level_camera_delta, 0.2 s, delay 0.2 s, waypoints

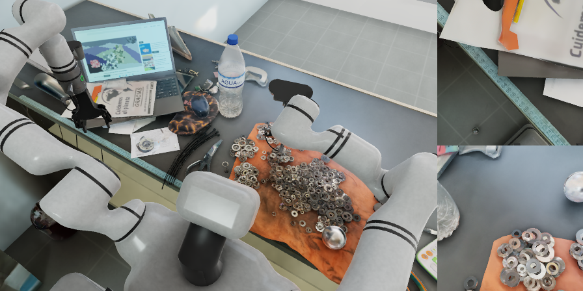R 170 641 530, 9 84 54, 97 5 -24, 17. L -363 609 550, 0 100 0, 96 0 28, 62. Camera 711, 0 79 61, 100 1 0

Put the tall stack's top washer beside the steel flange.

R542499492494521502499 L500500500501500500501
